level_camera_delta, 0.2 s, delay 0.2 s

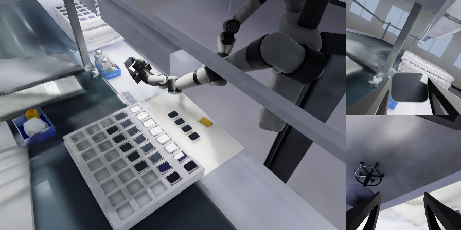R 217 750 1030, -18 98 0, 1 0 -100, 56. L -205 655 997, -75 -28 60, 66 -47 59, 47. Camera 846, 0 71 70, 100 0 0

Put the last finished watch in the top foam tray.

R500500500500500500499 L461530458450527511494
